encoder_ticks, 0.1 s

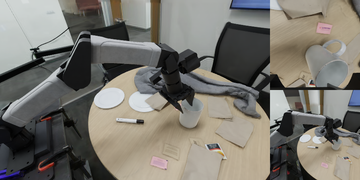R joints -14 154 138 -54 -3 -102, 576 -179 133, 34 -2 -94, 94 -3 35, 46. Camera 239 -413 535, 35 70 -62, 86 -50 -8
1887,3804,3620,1433,2010,890,46

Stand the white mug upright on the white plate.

1881,3843,3646,1441,2004,886,46
